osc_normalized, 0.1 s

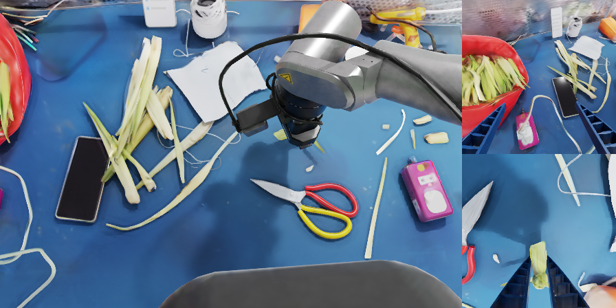R 446 -136 42, 1 0 -100, 96 27 1, 19. L 334 413 245, 74 -31 -60, -37 -93 3, 101. Camera 134 3 779, 35 -3 -94, -7 -100 0

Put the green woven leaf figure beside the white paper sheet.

[0.002, 0.002, -0.039, 0.002, 0.000, 0.005, 0.65, 0.000, 0.000, 0.000, 0.000, 0.000, 0.000, -1.00]
